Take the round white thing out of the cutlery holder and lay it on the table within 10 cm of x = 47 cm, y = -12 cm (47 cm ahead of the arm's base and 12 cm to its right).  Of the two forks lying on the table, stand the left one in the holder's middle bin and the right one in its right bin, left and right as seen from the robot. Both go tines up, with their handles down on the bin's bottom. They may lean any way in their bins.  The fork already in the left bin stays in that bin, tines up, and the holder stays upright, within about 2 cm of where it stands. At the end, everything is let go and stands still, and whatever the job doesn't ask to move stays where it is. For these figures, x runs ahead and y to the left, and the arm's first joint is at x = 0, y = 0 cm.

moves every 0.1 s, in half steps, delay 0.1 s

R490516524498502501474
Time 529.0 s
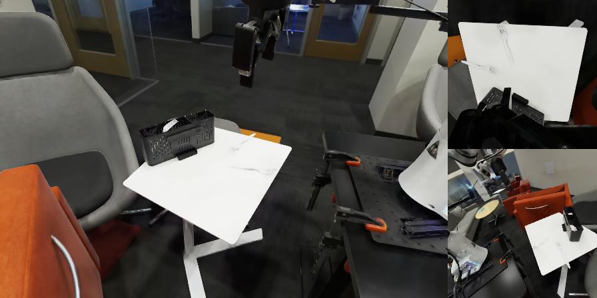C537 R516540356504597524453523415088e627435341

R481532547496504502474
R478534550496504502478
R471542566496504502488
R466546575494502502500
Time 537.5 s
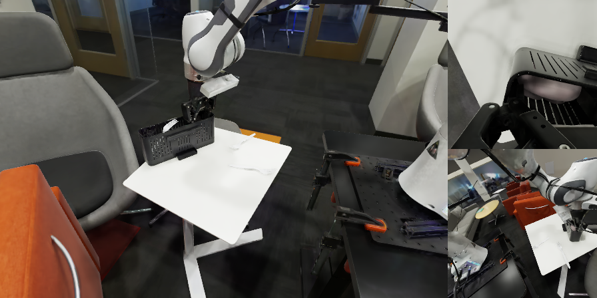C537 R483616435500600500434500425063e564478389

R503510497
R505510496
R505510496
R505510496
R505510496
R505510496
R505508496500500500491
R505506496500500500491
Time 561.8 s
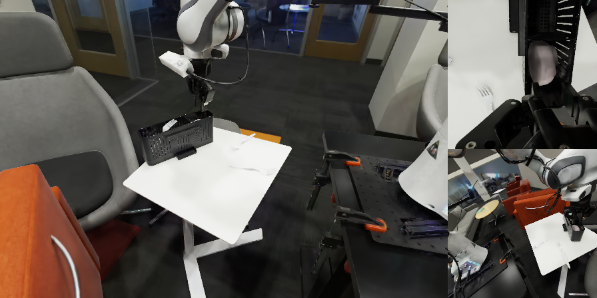C537 R483600437501600501440500580030e561470374

R491498495
R493498499
R494500502
R495500504
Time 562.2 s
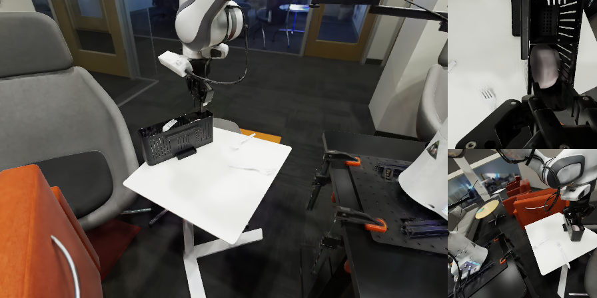C537 R483599435501600500440501580030e561470373

R498502505
R497504503
R499506503
R499506503
R499506503
R499506503
R499506503
R499504503
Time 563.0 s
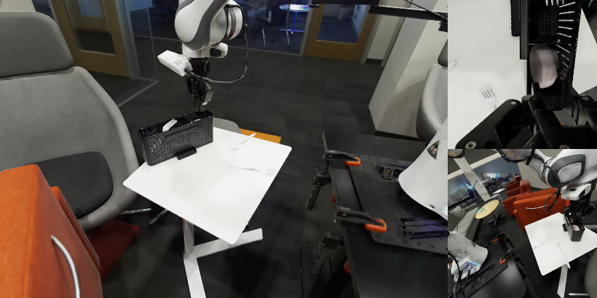C537 R482599436501600500441501580030e561470373

R497502503
hold
hold
hold
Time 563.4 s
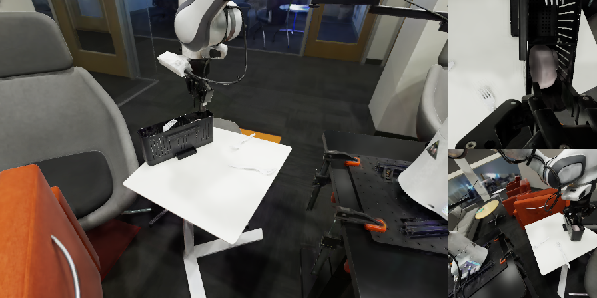C537 R482599436501600500440501580030e561470373

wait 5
R497510497500500500492
R493520499500500500492
R493530499500500500494
R493538499
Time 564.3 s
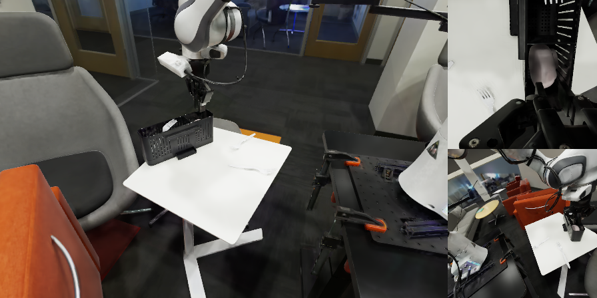C537 R482600436502600500441501580022e560471374

R491538499
R489534500
R487528501
R487524501502500506500
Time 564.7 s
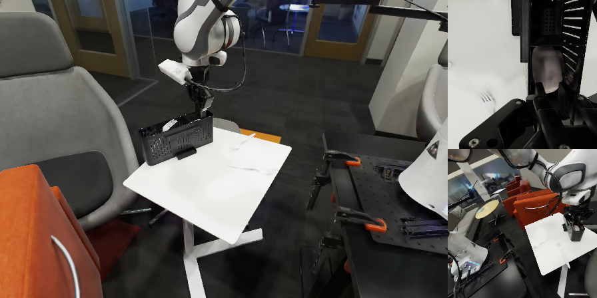C537 R483605436503600499441503580022e559474374

R487522501502500506500
R487520501502500506500
R488518503502500506500
R489518500
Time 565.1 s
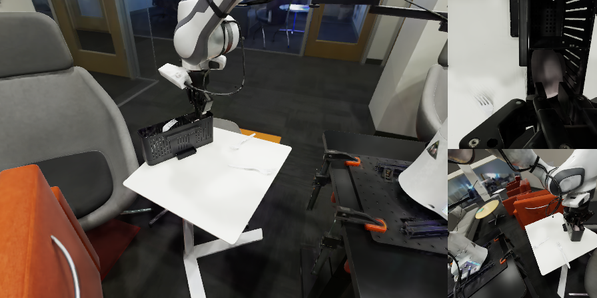C537 R482608436503600500441502580022e558476374

R491514499
R491510499
R489506500
R489504500
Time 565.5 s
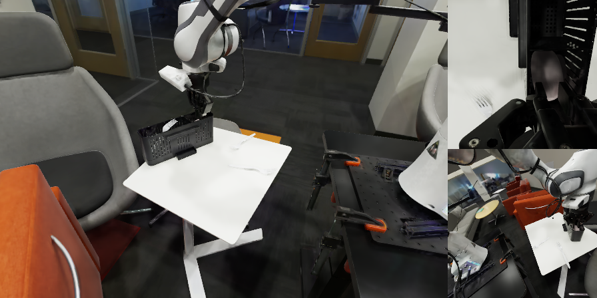C537 R483610436503600500441502580022e557477375

R489504500
R492502501
R496502500
hold
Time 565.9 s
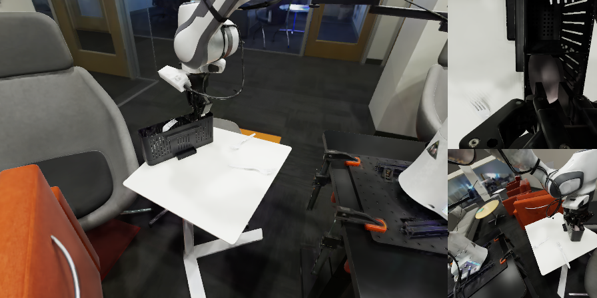C537 R481610436501600500441501580022e557477375

hold
hold
hold
R504500498500500500515
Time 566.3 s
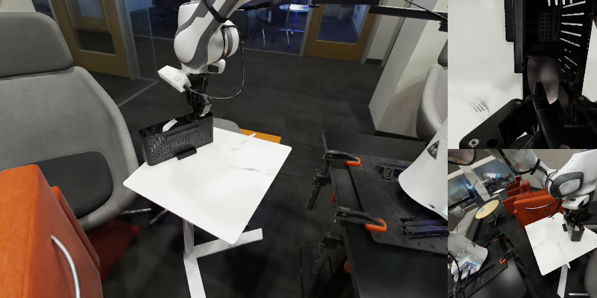C537 R481610436501600500441500580022e557477375

R504500498500500500515
R504500498500500500512
R504500498500500500509
R504500498500500500509
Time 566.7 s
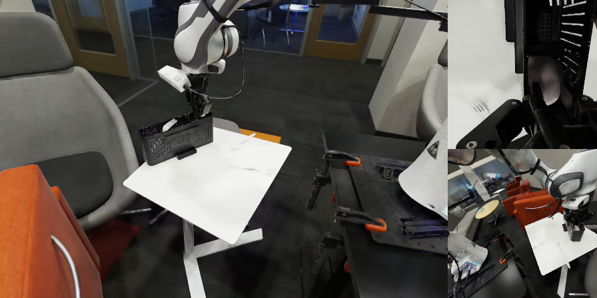C537 R481610436501600500441500580029e557477375

R504500498500500500509
R504500498500500500509
R504500498500500500509
R504500498500500500509
R504500498500500500509
R504500498500500500509
R504500498500500500509
R502500499500500500509
R502500499499500498509
R502500499499500498509
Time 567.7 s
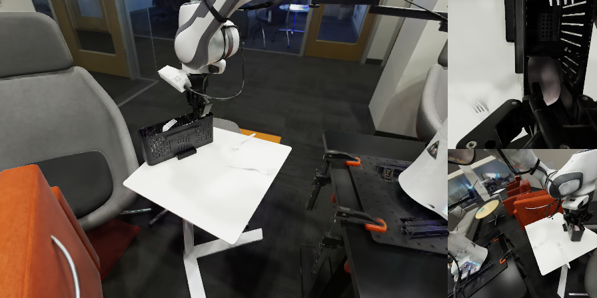C537 R481610436500600500441500580029e557477375

R502500499499500498509
R502498499499500498496
hold
R495498493
R484496487
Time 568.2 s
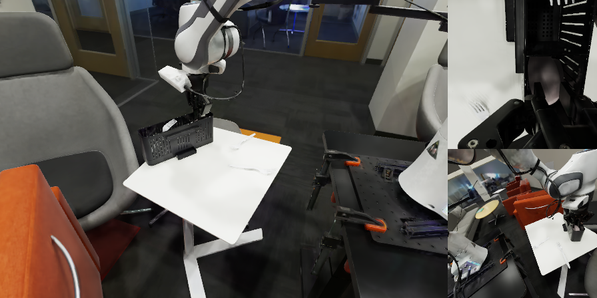C537 R481610436501600500441500580025e557477375

R473496483
R467496479
R500500500
R500500500500500500500
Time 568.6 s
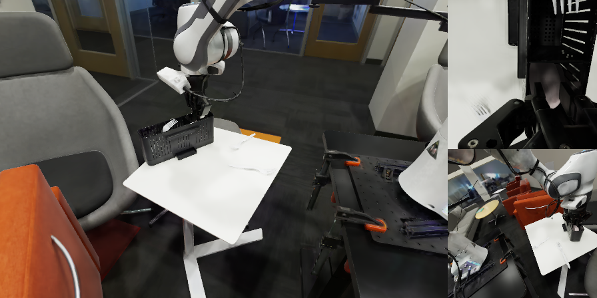C537 R480611434501600500440500580024e557477375

R502500506
hold
R494496502
R494496500
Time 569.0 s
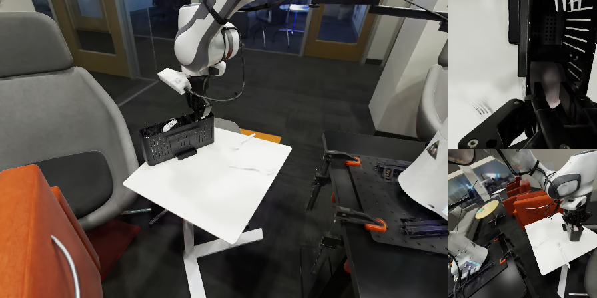C537 R481611434501600500440501580024e557477375

R494496500
R488494498501504502500
R484492498501508502500
R478492494501508502500
R475492491501508502500
R472494490501506502500
R474496489
R478498494
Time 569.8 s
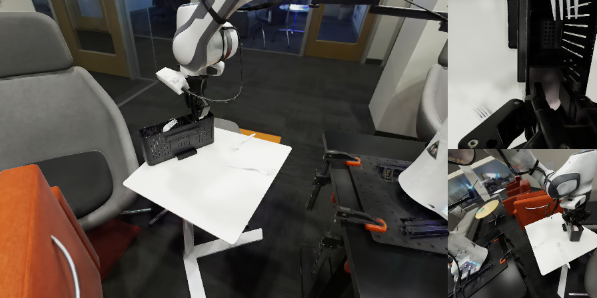C537 R480611433500600500441500581024e557477374

R481500497
R485504500
R487508499
R487512499
R487516499
R486518502
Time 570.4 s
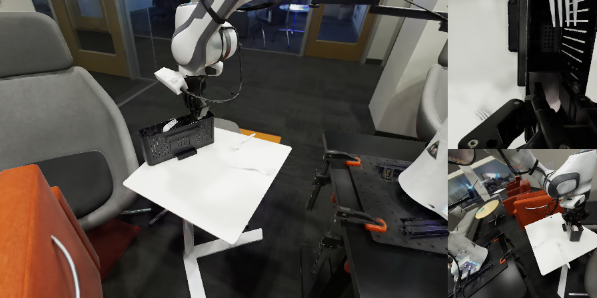C537 R479611432500600500441500581024e557477374

R486520502
R484520502
R482520503
R484522502
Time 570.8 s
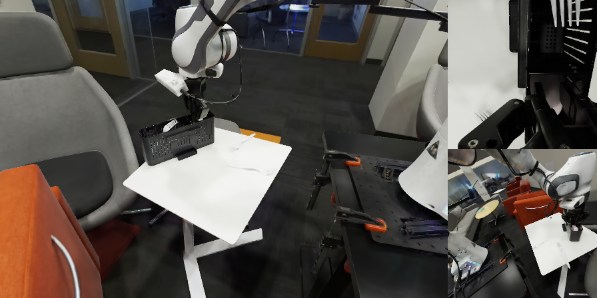C537 R479612432501600500441501581024e556477374

R484524502
R486524502
R486526504
R488526503
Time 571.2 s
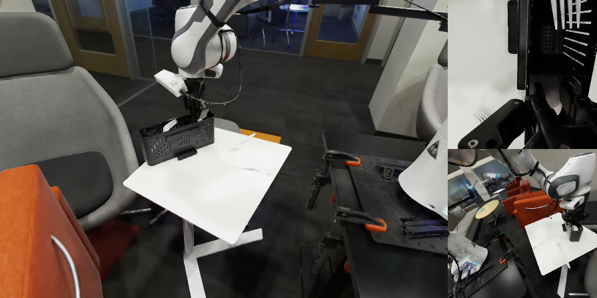C537 R479612432500600500441500581024e556478374

R488526503
R489526505
R489524505
R489524505
R489524505
R491524504
R495520504
R499512503
